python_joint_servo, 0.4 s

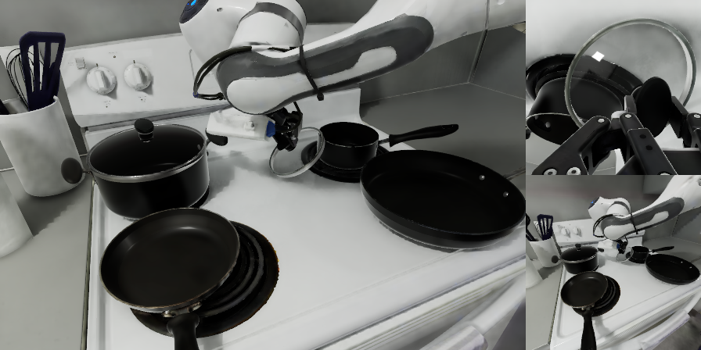R joints 17 55 19 -52 -50 93 99, 734 208 79, 14 -55 -82, 89 43 -14, 35. Camera 182 568 398, 75 -40 -53, -49 -87 -2
arm.servo_j([0.299, 0.964, 0.340, -0.900, -0.869, 1.619, 1.728])
arm.gripper.move(0.035)

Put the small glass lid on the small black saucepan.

arm.servo_j([0.165, 0.686, 0.372, -1.193, -0.792, 1.751, 1.715])
arm.gripper.move(0.000)
